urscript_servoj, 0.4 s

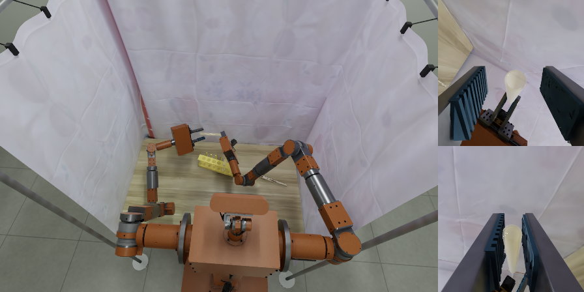R joints -4 107 120 84 -1 -84 41, 593 62 274, 95 30 -6, 4 -30 -95, 13. L joints -113 -92 83 -96 -70 75 -62, 617 186 238, 47 -88 -9, 49 17 86, 45. Camera -196 43 1368, 55 3 -84, 7 -100 1
servoj([-0.0689, 1.8739, 2.0932, 1.4646, -0.0099, -1.4673, 0.7221]) # right
rq_move(217) # right
servoj([-1.9673, -1.6091, 1.4507, -1.6838, -1.2277, 1.3122, -1.0892]) # left
rq_move(125) # left

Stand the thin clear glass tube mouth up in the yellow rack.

rq_move(255) # right
servoj([-1.9687, -1.6101, 1.4510, -1.6799, -1.2283, 1.3090, -1.0779]) # left
rq_move(240) # left
